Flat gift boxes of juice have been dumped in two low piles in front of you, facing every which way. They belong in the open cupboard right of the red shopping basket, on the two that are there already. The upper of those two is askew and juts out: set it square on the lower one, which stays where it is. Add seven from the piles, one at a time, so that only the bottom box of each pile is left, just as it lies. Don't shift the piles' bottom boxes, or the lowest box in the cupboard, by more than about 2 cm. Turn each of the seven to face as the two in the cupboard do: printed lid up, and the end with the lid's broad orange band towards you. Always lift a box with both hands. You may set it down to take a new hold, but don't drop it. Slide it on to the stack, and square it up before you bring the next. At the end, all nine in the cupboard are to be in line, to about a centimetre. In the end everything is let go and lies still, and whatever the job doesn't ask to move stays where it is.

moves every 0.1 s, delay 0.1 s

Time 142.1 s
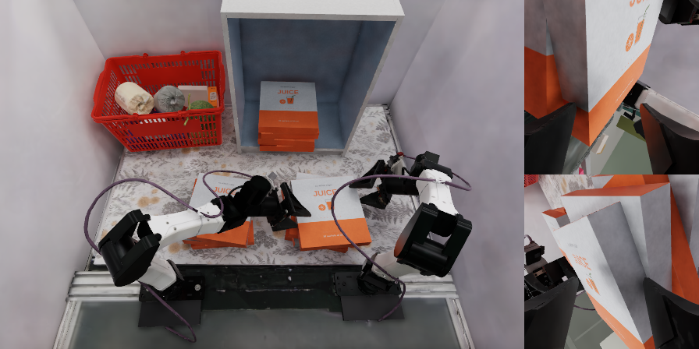C559 R573707364429560537552580470068 L531703335584550523547413516069

R468478516505487516500 L523477483502487490500
R466479511503486515500 L528478488502486492500
R469479509501488514500 L525478495503486492500
R468479505499488514500 L526480496503487494500
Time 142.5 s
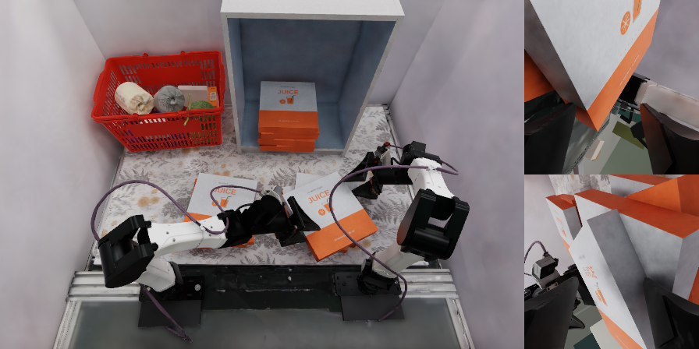C559 R565706369421555528551584480068 L538702324583549527546413517069

R470480500498489513500 L523484501503487496500
R487479507499493509500 L508486496502490497500
R502480512500496506500 L492489488500493497500
R511480511500500504500 L484491490499495497500
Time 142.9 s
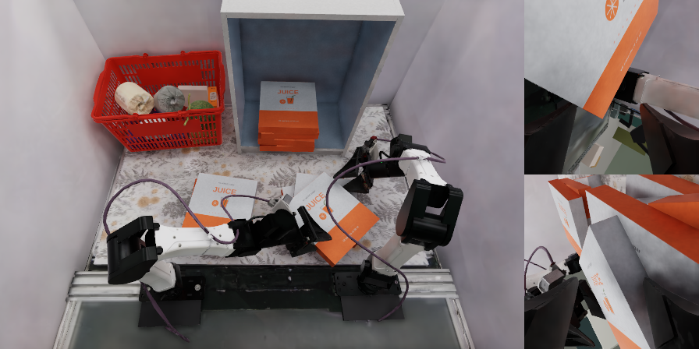C559 R561705371417553520550585483068 L542701319581549531546413518069

R516483511504504507500 L485491486500492493500
R518487509505508510500 L490495482501489489500
R522483505507511512500 L496511477503483488500
R524479500508514514500 L501518478504478486500
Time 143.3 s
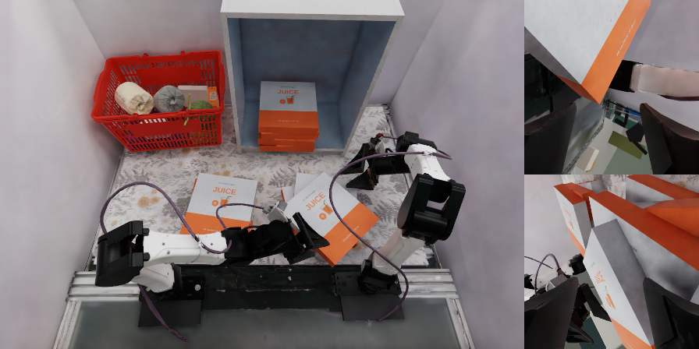C559 R566704374417551525547586482068 L540700313582546534542411518069

R516480498508510512500 L502509492503480487500
R515479495509510511500 L506506499504477486500
R515476492511511510500 L506502501504475484500
R514481487511512511500 L512498497505474482500
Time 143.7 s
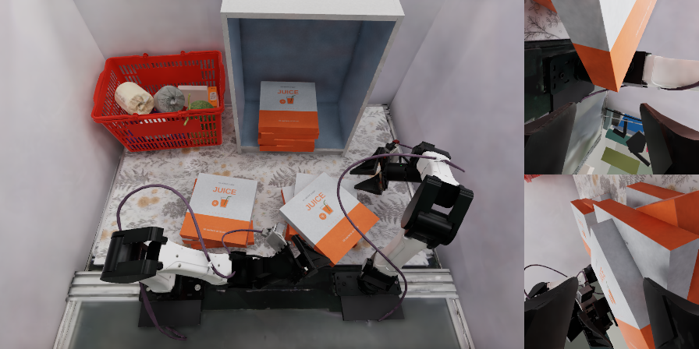C559 R574703372417543536537590476068 L543706305579536549531407518069

R513485487511512510500 L515496493504477482500
R509487490511510509500 L515487502504478481500
R504487496510506507500 L511476509502482481500
R501488498510505506500 L507480510502485484500
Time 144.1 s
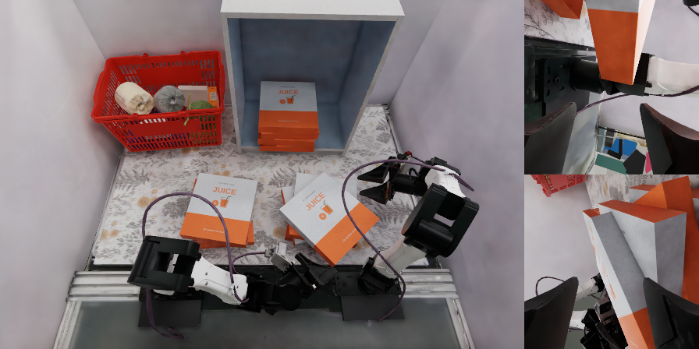C559 R578704367420537547528593474068 L548710300574525562520403516069

R501489498510505505500 L503489509502488489500
R501491497510506505500 L503497506502489492500
R501489498509506505500 L502501504502491495500
R502489500509506506500 L501500504503492495500
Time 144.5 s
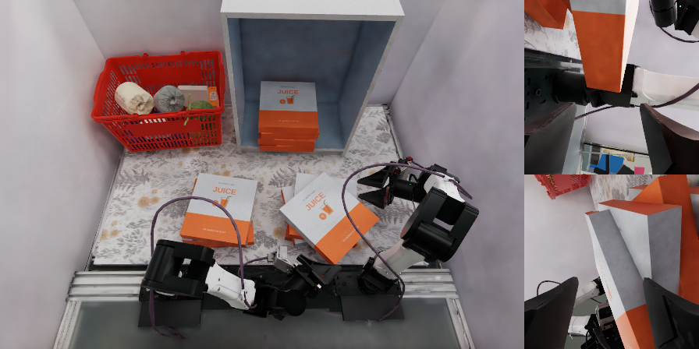C559 R578705365421534551526594476068 L550710301570519569513402514069

R502489501508505506500 L501500503503493496500
R502489501508505506500 L501501503503493496500
R502488501507505506500 L501501503503493497500
R501486501507504505500 L500498503502495497500
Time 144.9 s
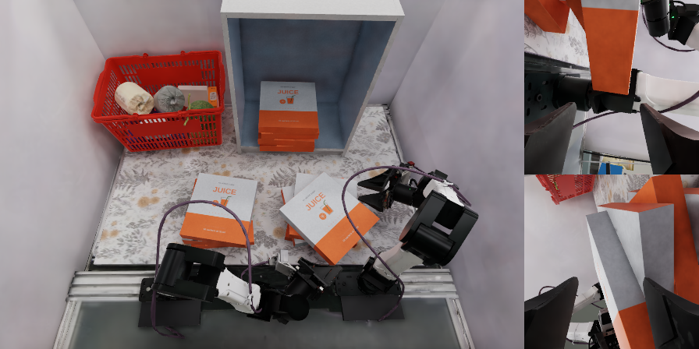C559 R578707364422532554523595477068 L552711301567516572510401512069

R501484502507503504500 L498497503502496498500
R501484503507502504500 L497496503501497498500
R500485503506502504500 L497496502501497499500
R500485502505502504500 L497497502
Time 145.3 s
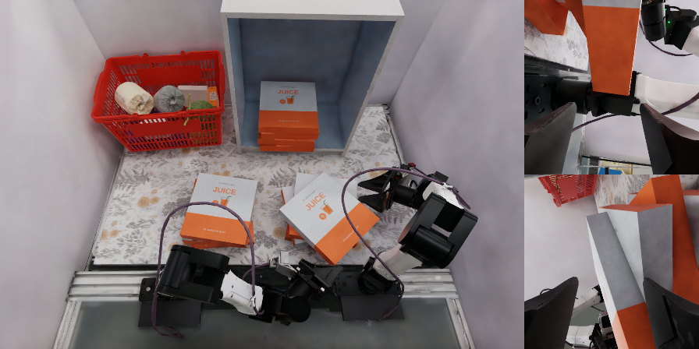C559 R578707364423531556523595478068 L552711301566515573509401512069

R500485502505502504500 L497498501
R500486502505501504500 L497499501
R500490501504500503500 L498499501
R500495501
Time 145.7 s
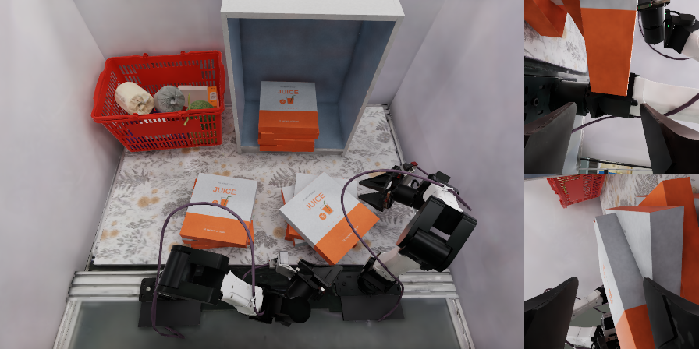C559 R578704365423527558520596482068 L551710302565514575508401511069

R500498501
hold
hold
hold
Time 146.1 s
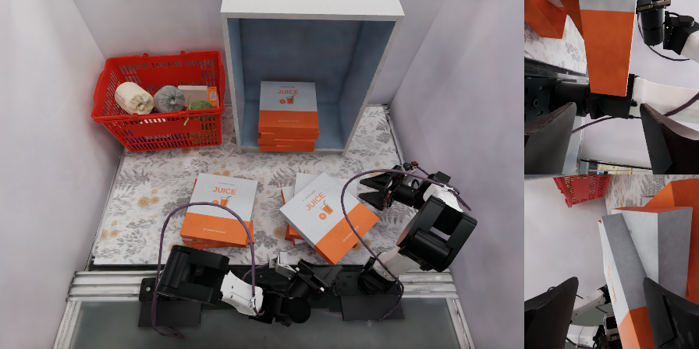C559 R578703365423525558519597483068 L551710302565514575508401511069

hold
R505503496499508497500 L497503509499497501517
R508506491499515495500 L495507517499494502517
R508506487499517495500 L493508524499495502512
R508504490499515495500 L492509528499496502500
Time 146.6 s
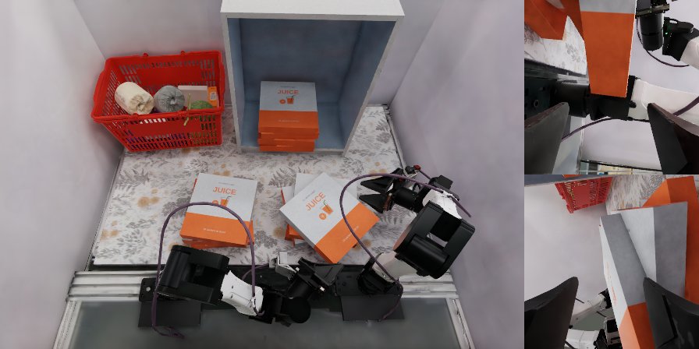C559 R579703361429525566518597482068 L551711303563514576508401511085

R509505496498511496500 L491509526499498502500
R507508498496507498500 L494506520
R504509498496504499500 L497502513500501500500
R502508498497503499500 L500497510
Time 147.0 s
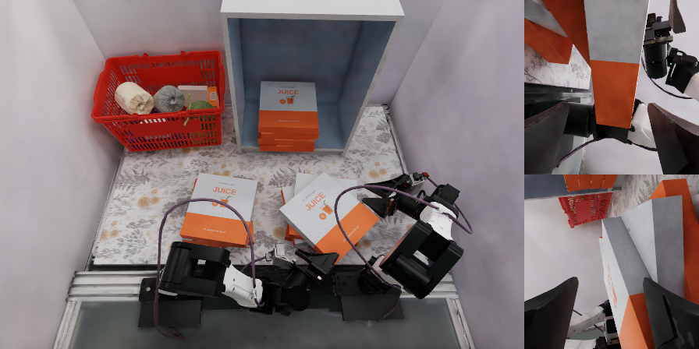C559 R581702360434526571518597482068 L549712311560515578509401512085

R501507497498502499500 L500496510
R500506496 L500497510
R500506496498501500500 L501497511500501499500
R499505495 L501496510
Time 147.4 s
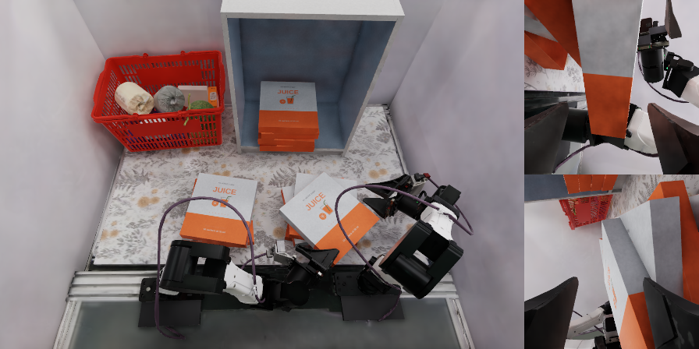C559 R581702360435526572518597481068 L550711313560514579509401511085

R499505496 L501496507
R499505497 L500498504
R499504498 L500499502
R499504499 L500499502
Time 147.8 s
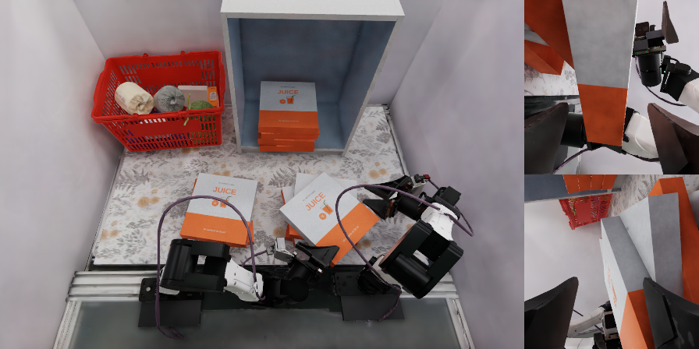C559 R581702359435526571517597481068 L550711314560513579508401511085

R499504499 L500499502
R499504499 L500500502
R500504499 L499500502
R500503499 L499499502
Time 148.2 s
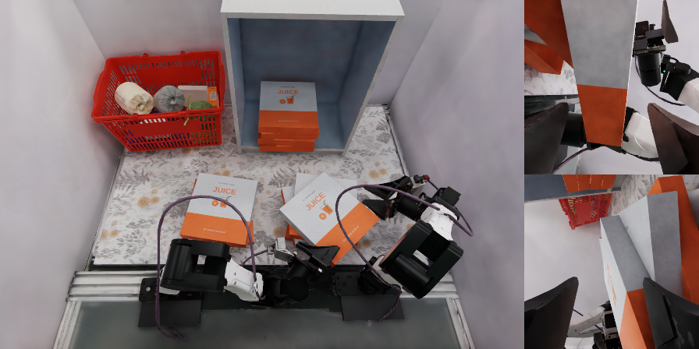C559 R581703359435526571517597480068 L550711315561514578507401511085

hold
hold
hold
L499499500
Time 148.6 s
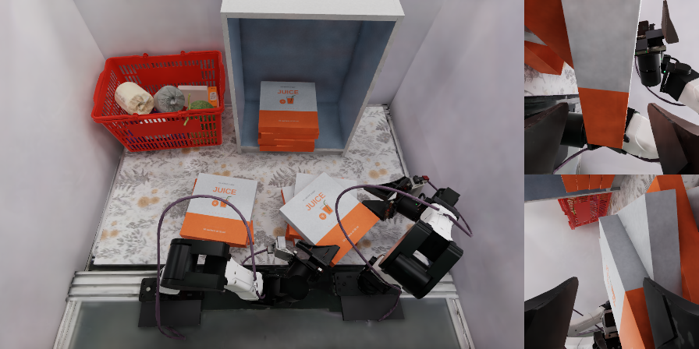C559 R581703359435526571517596480068 L550711315561514578508401511085

L499498500
hold
hold
hold
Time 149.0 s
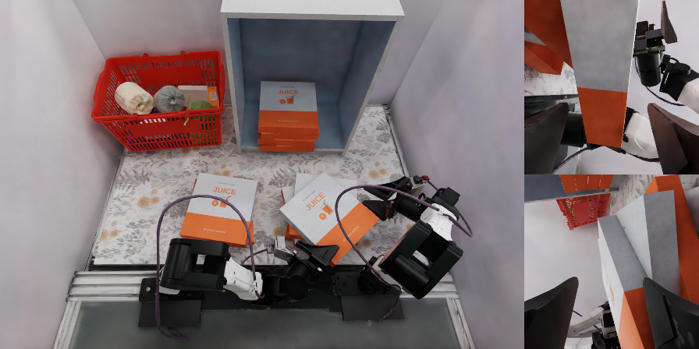C559 R581703359435527571518596480068 L550711315561514578508401512085

hold
hold
L500501500500500500460
L500500500500500500460
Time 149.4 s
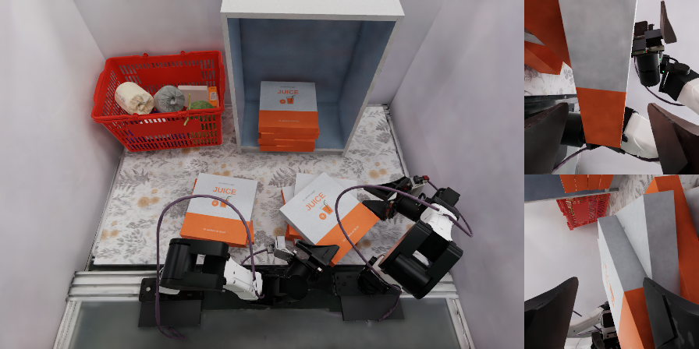C559 R581703359435527571518596480068 L550710315561514578507401512073

L500500500500500500460
L500500500500500500460
L500500500500500500460
L500500500500499499463
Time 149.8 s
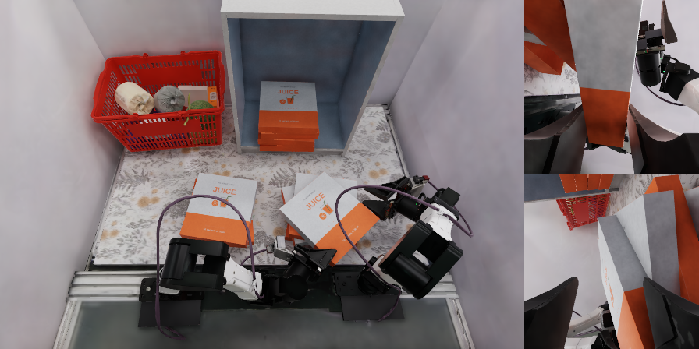C559 R581703359435527571518596480068 L550711315561514578508401511039

L500500500500499499463
L500500500500499499463
L495490504497499494490
L490481508494498489490
L483478514493498486490
L480478518493498485490
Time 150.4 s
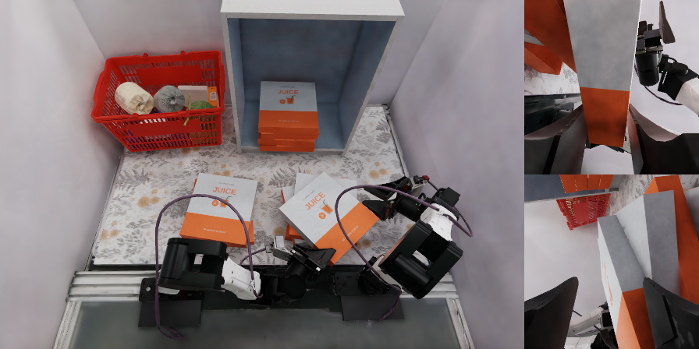C559 R581703359435527571518596480068 L548708315562513577505401513038

L482484519494497486490
L483490519495496489490
L485495518496496492490
L485498517496496493490
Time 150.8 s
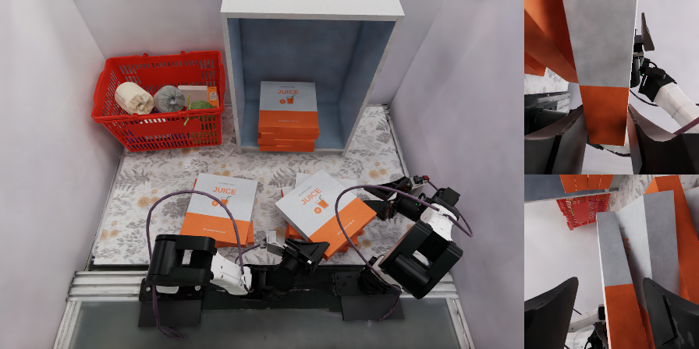C559 R581703359435527571518596480068 L544704317564510576497401516037

L485499519496496494490
L486501519497495495490
L486502518497495496490
L486503518497495497490
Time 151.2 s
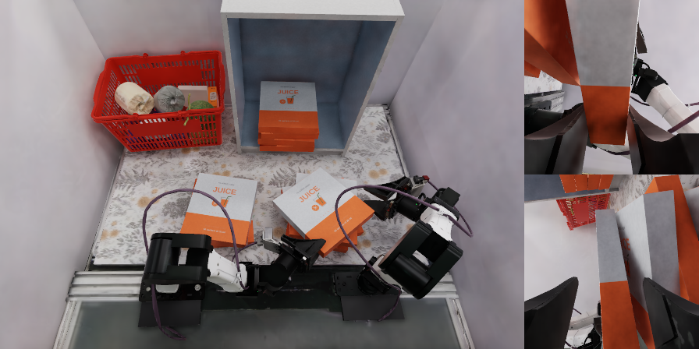C559 R581703359435527571518596480068 L542703320565508575492402517036

L486504517497495497490
L488505517497494498490
L490505515497494498490
L492505513497494498490
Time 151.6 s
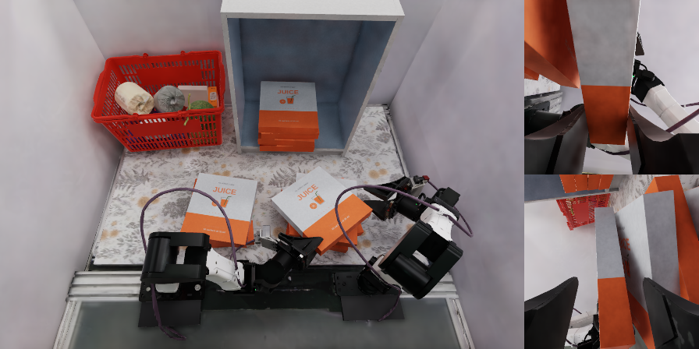C559 R581703359435527571518596480068 L540703321566507575492402517036

L492505513497494498490
L492505513497494499490
L492505513497494499490
L492505512497494499490
L493506511498495500490
L494508508498495501490
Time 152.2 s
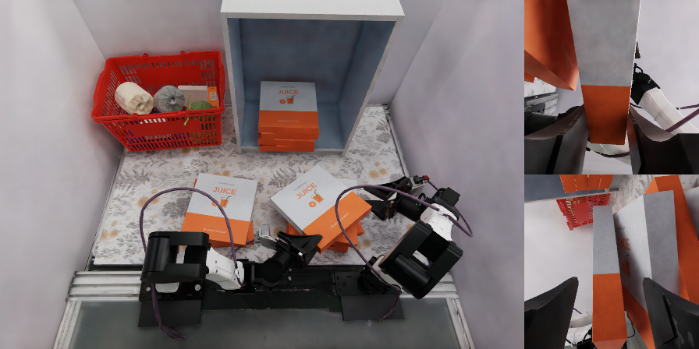C559 R581703359435527571518596480068 L540702322565506576488402518036

L495509506499496502490
L495509505499497503490
L496509505499497503490
L496509505499497503490
L496509504499497503490
L496508504499497503490
L496508504499497503490
L496508504500497503490
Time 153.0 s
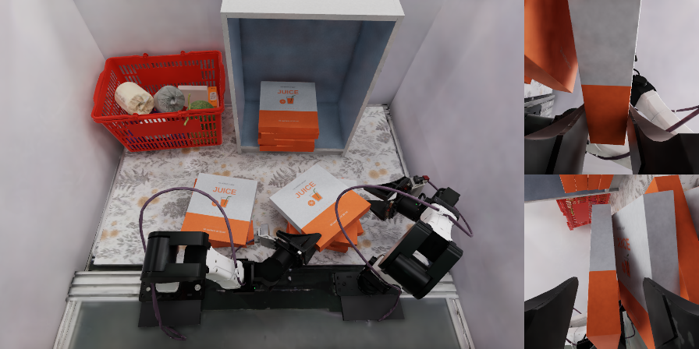C559 R581703359435527571518596480068 L539702323564506577487403519036

L497508504500498503490
L498507503500498503490
L499506501
L500506500
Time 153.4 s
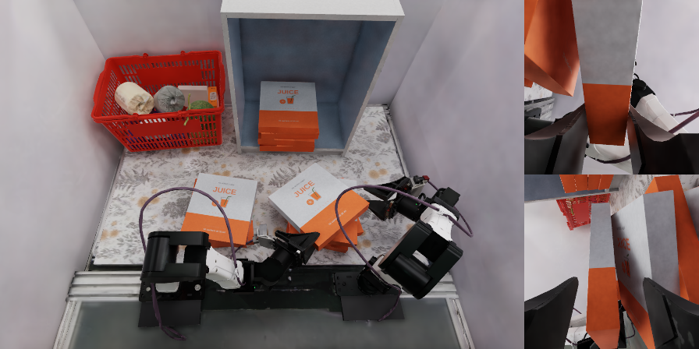C559 R581703359435527571518596480068 L538702324562507578486403519036

L501505499
L502504498
L502503498
L502503498
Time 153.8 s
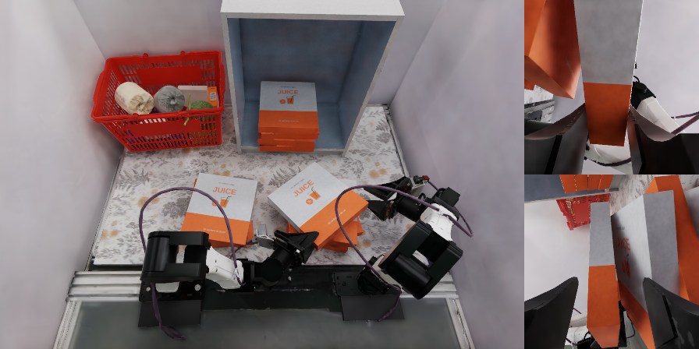C559 R581703359435527571518596480068 L538703324561507579486403519037

L502503498
L502502498
L502501498
L502501498
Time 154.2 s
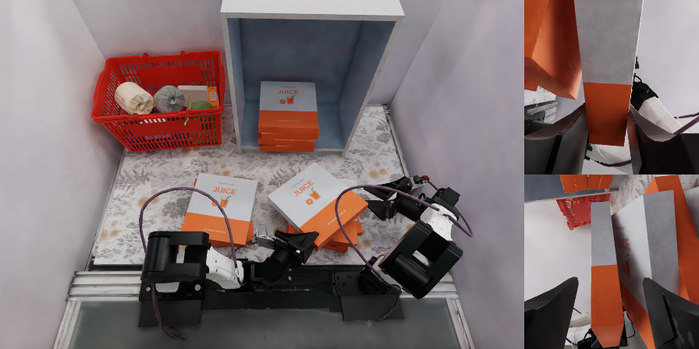C559 R581703359435527571518596480068 L538703324561508579488402519037

L502500498
L502500498
L502500498
L502500498
L502500498
L502499498
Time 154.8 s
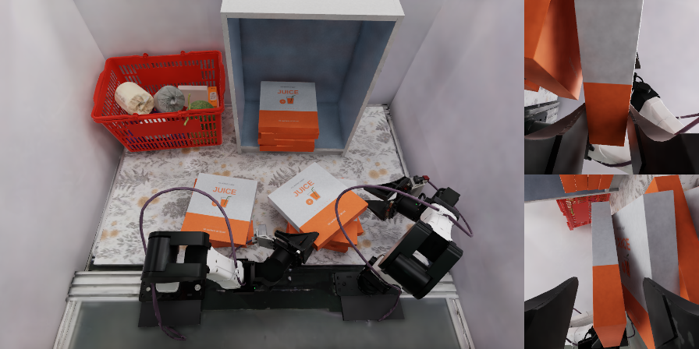C559 R581703359435527571518596480068 L538704324561508579489402518037

L502499498
R493499494503504500500 L502499498
R486499488505507500500 L502499498
R487498489505507500500 L502499498
R489495494503505500500 L502499498
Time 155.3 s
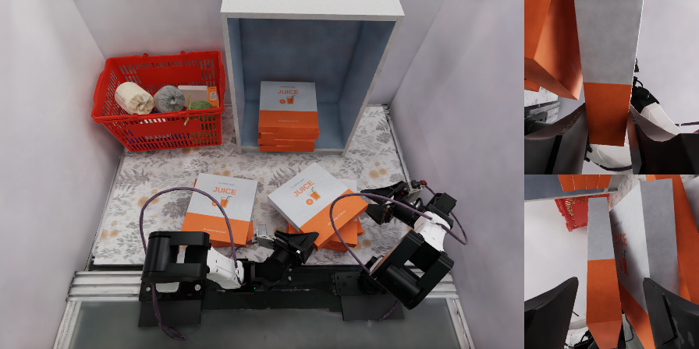C559 R576704355439525575519597483068 L538704324561508579489402518037

R493496499 L502499498
R491501497497501503500 L502499498
R491502496497500502500 L502499498
R493499497 L502499498
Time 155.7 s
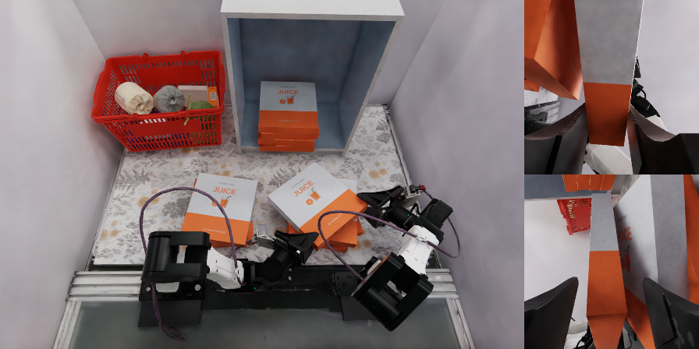C559 R575703354441524577519597485068 L538704324561508579489402518037

R493499497497500502500 L502499498
R493499496497501503500 L502499498
R492499495496501503500 L502499498
R492498495496500504500 L502499498
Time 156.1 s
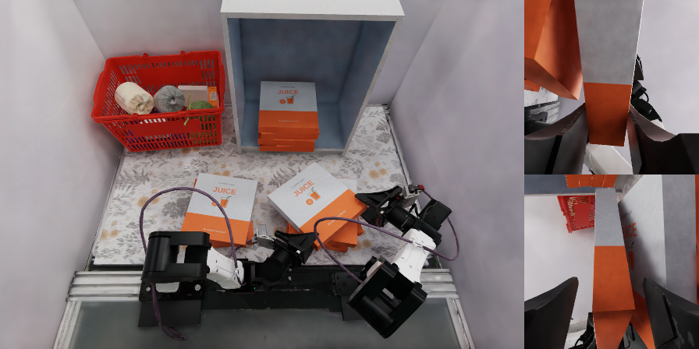C559 R573702352441523577521597487068 L538704324561508579489402518037

R494499496496500504500 L502499498
R495501498495500504500 L502498498
R496501499496500504500 L502499498
R497502499496500504500 L502499498
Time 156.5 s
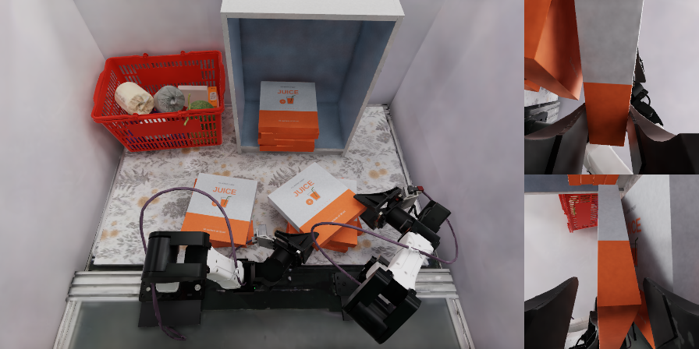C559 R572701351441523577520597486068 L538704324561508579489402518037

R498502500496500503500 L502499498
R498502500496500503500 L502499498
R499502500497500502500 L502499498
R500502500497500502500 L502499498
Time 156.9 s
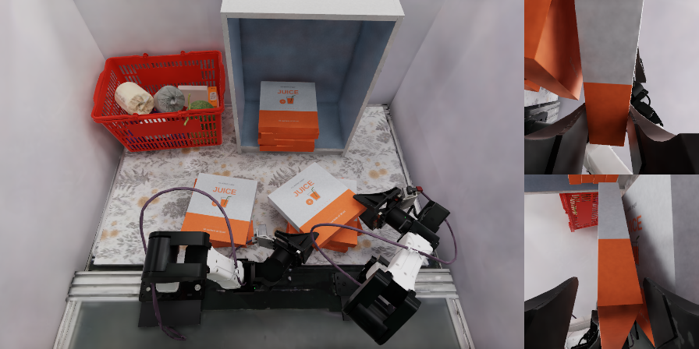C559 R571701351440523577518597485068 L538704324561508579489402518037

R501502501 L502499498
L502498498
L502499498
L502498498
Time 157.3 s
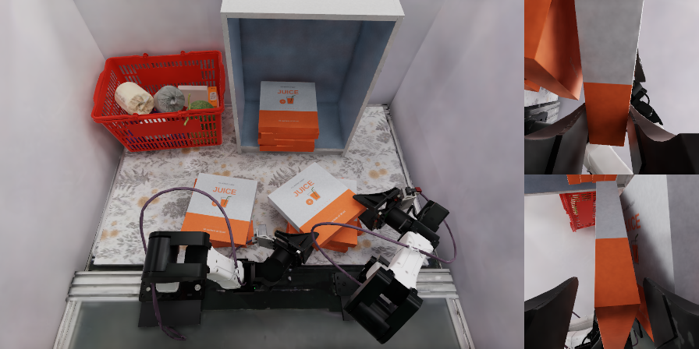C559 R571702351440524576516597482068 L538704324561508579489402518037

L502498498
L502499498
L502499498
R500498500501500499460 L502498498
R500498500501500499460 L502499498
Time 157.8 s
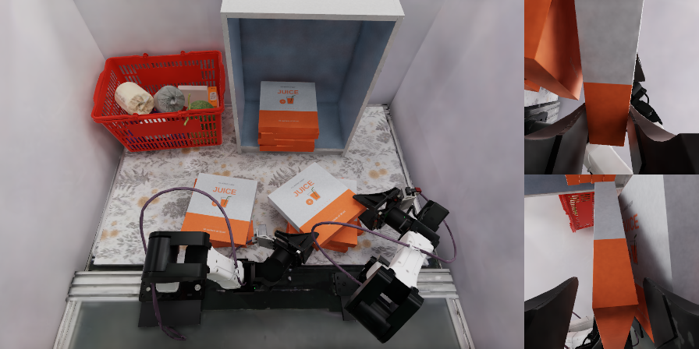C559 R571702351440524576516597482062 L538704324561508579489402518037

R500498500501500499460 L502499498
R500498500501500499464 L502500498
R500498500501500500465 L502500498
R500498500501500500465 L502500498
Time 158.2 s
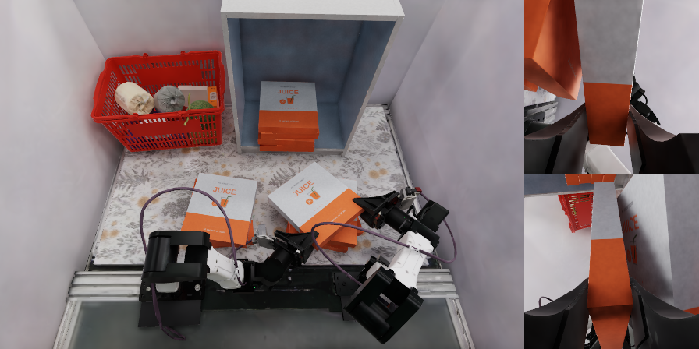C559 R571702351440524576517597482036 L538703324561508579488403519037

R502481509504500497490 L505486504501502502490
R504464519507500495490 L508473511502502503490
R505459531506500496490 L506466523502502504490
R505460539505500499490 L506464530503503505490
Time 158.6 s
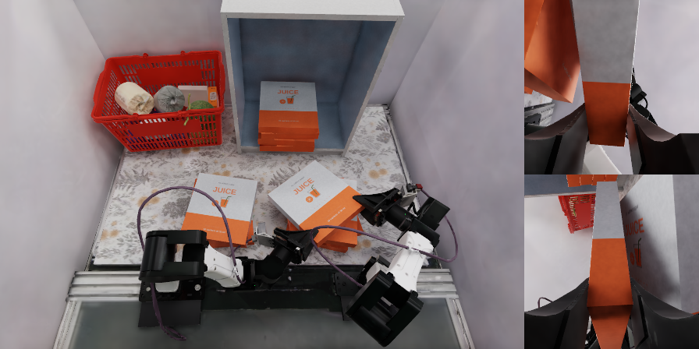C559 R572698355442526577521596483035 L538700329559508580486403520036

R500473532506503503490 L499470530505500506490
R496482524509506504490 L492474530506495508490
R492481517513511505490 L486476527508492509490
R490480515516514506490 L482476527509490511490
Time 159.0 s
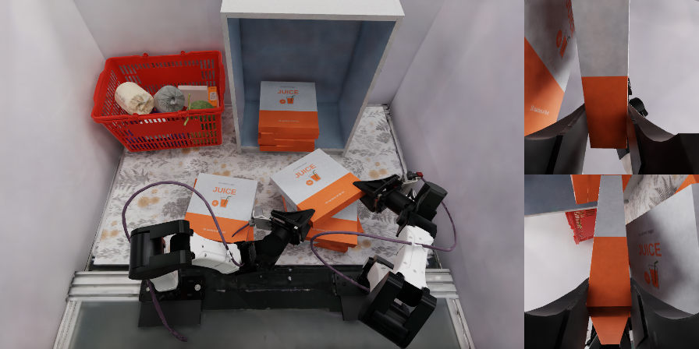C559 R571697362446527580514596477035 L534697341553511584487403521036

R491475514517512505490 L485474523510491510490
R488469514517512504490 L482470523510490510490
R486465514516513504490 L479465524510489510490
R487465512515513504490 L479463522510490509490
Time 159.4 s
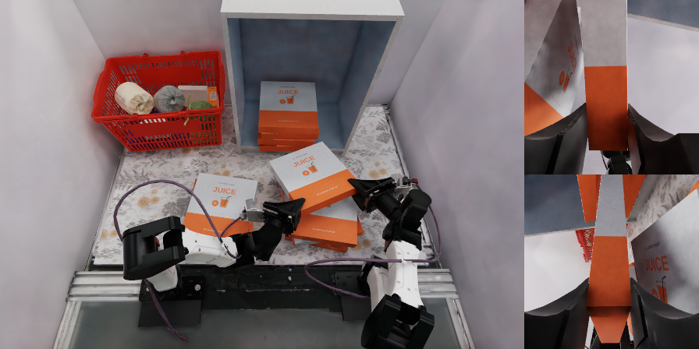C559 R568696365456521587509598481035 L528696349543513590491402518036

R485457508515515505490 L475460521509489509490
R483452505514517505490 L473458519509488509490
R486453503513516505490 L477460514508490508490
R486452499512517505490 L476458511508490508490
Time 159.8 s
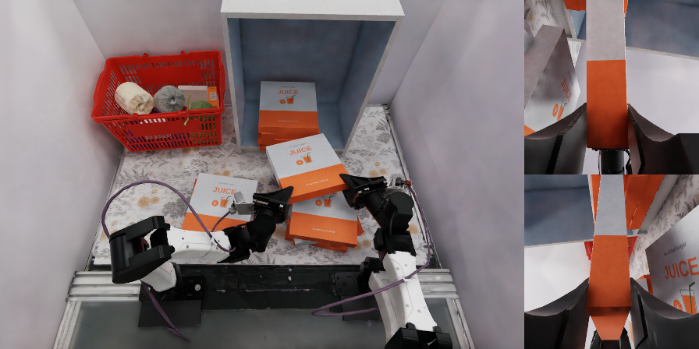C559 R561692367467518593506598484035 L518693356529513595494401515036

R486450496512517506490 L477456507508490507490
R492452498513515505490 L483457504508493506490
R492454498512515505490 L484458501508493506490
R493459499511515504490 L486460500508495506490
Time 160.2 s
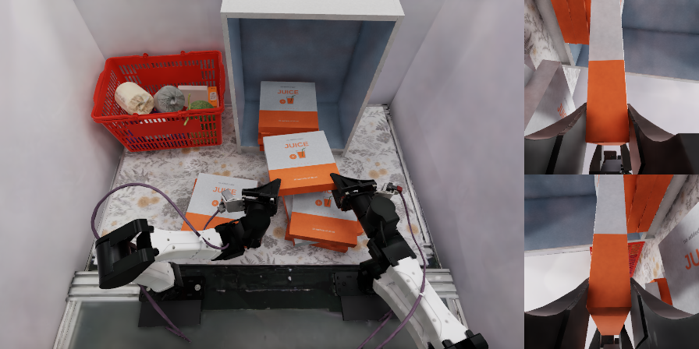C559 R553688364477516596504599484035 L509689360517513598497401513036

R491461499510515504490 L484461500508494506490
R493462499511515504490 L485462500507496505490
R496468501510514504490 L489466499507497504490
R498472501510513504490 L492469499506499503490
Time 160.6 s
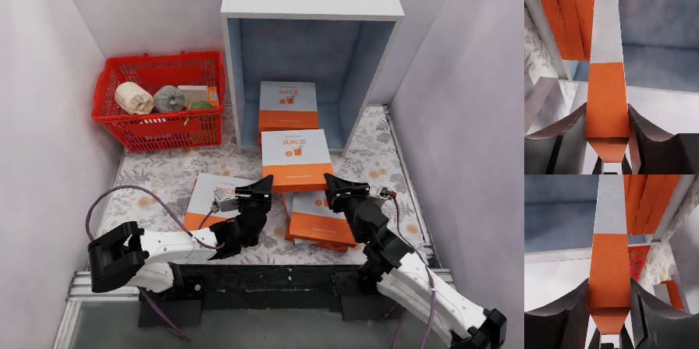C559 R548685362485514598504599486035 L504686361509511599498401511036

R500473502509512504490 L494470498506500502490
R500474502509511503490 L495471497506501501490
R500475501508510503490 L495471496506501501490
R500476501508510503490 L495471496507501500490
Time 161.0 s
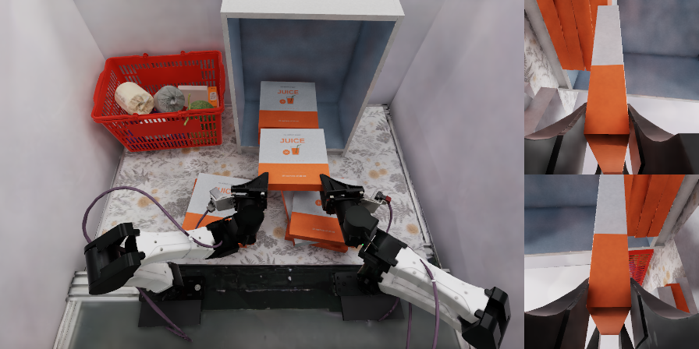C559 R544684361491512599504599488035 L500685362504511599498401511036

R502477502507509504490 L496471496507501500490
R504477503507508504490 L499471495506502500490
R506477503506507504490 L501470495506502500490
R507477504506507504490 L502470495506503500490
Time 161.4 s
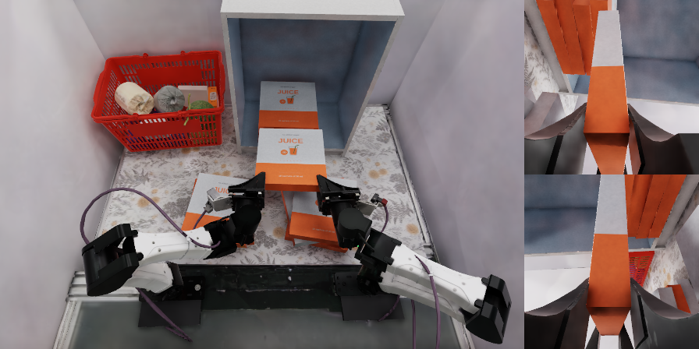C559 R543684361493511599504599489035 L498685363503511599498401511036

R507478504506507504490 L503470495506503500490
R508479504506506504490 L503470494506503500490
R508478504506506504490 L504470494506503500490
R509479504506506504490 L504472495506503500490
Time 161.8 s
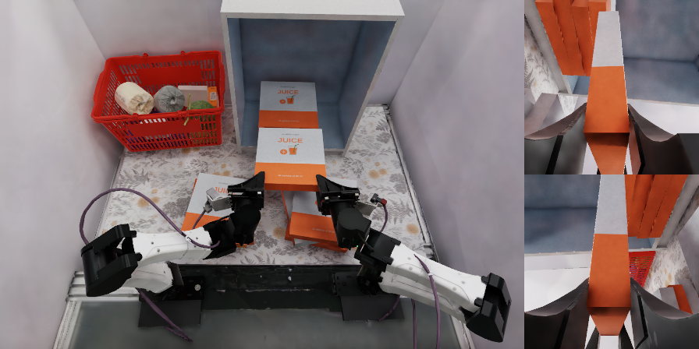C559 R542683360493510599504599490035 L498684363503510599499401510036

R509484504504507503490 L506477495505503500490
R510489503503506503490 L507482496504503500490
R509494503502506502490 L507487497503503499490
R509498503501505502490 L506492497
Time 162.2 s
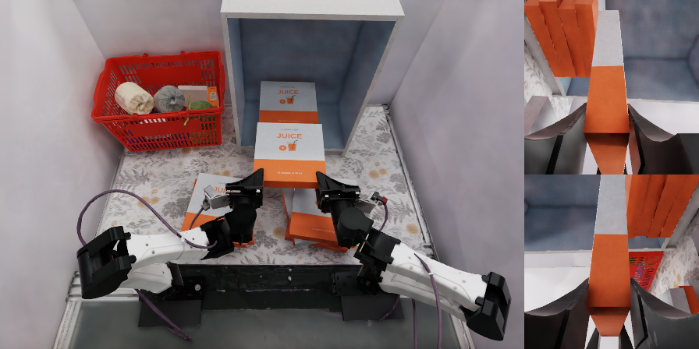C559 R542679361493506600502600494035 L497679362503506600500400506036

R508500502500505501490 L505495497
R507501502500504501490 L504497498
R506502502499503500490 L504498499
R505503502 L503499499
